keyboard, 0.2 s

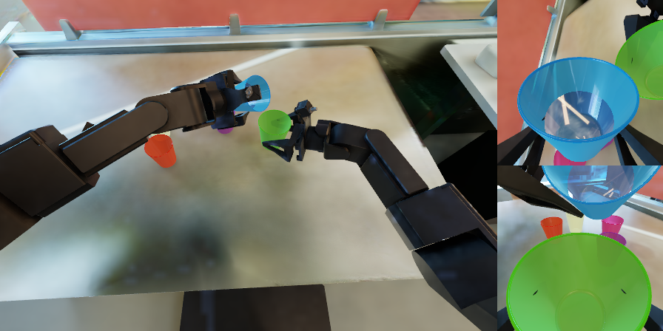R 58 451 354, -90 27 34, 35 0 94, 69. L -18 372 397, 53 50 69, 22 70 -68, 67. Base. Camera 602, 0 87 50, 100 0 0

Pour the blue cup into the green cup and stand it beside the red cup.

R> x7 L> r4 s2 i5 j7 x7
